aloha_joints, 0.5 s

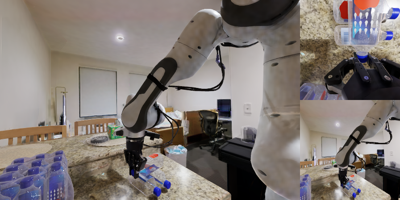R joints -12 -3 21 -144 1 145 -81, 470 79 90, 7 0 -100, -100 -1 -7, 29. Camera 32 397 400, 72 -70 2, -70 -72 -2
[-0.203, -0.044, 0.374, -2.512, 0.021, 2.532, -1.412, 0.33]

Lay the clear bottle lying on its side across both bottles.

[-0.202, -0.058, 0.377, -2.519, 0.025, 2.529, -1.412, 0.00]
